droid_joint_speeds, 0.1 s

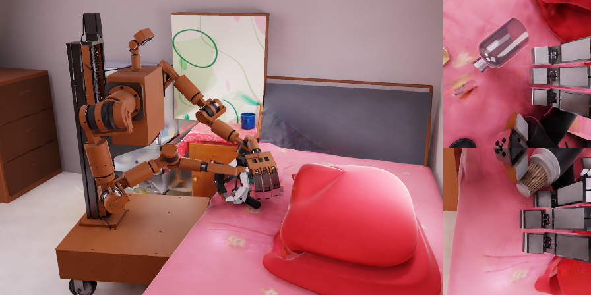R joints 98 -94 -123 -101 -58 44 30, 432 -169 33, -19 -24 -95, -60 79 -8, 18, tips -132 -54 131, -136 -96 124, -91 -103 116, -71 -129 105. L joints -138 -104 -55 20 -116 -49 -62, 529 -89 29, -8 24 -97, 87 -46 -19, 35, tips -130 64 126, -131 103 125, -107 130 125, -83 154 113. Camera 570 -1773 860, -10 93 -34, 99 11 0

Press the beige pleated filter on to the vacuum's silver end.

[-0.03, 0.06, 0.01, -0.05, 0.03, -0.01, 0.01, 0.85, 0.000, 0.000, 0.000, 0.000, 0.000, 0.000, 0.000, 0.000, 0.000, 0.000, 0.000, 0.000, 0.00, 0.00, 0.00, 0.00, 0.00, 0.00, 0.00, 0.71, 0.009, -0.002, 0.005, 0.000, 0.000, 0.000, 0.000, 0.000, 0.000, 0.000, 0.000, 0.000]
